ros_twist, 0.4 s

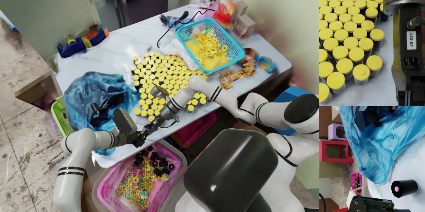R 342 -13 89, 13 81 -57, -10 -56 -82, 26. L 347 -3 93, -9 -54 -84, -98 18 -1, 33. Camera 127 98 838, 32 -31 -89, -70 -72 0

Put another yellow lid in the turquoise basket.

right_twist: {linear: {x: 0.000, y: 0.001, z: 0.000}, angular: {x: 0.00, y: 0.00, z: 0.01}}
right_gripper: {position: 0.000}
left_twist: {linear: {x: -0.001, y: -0.002, z: 0.001}, angular: {x: 0.00, y: 0.01, z: 0.00}}
left_gripper: {position: 0.024}
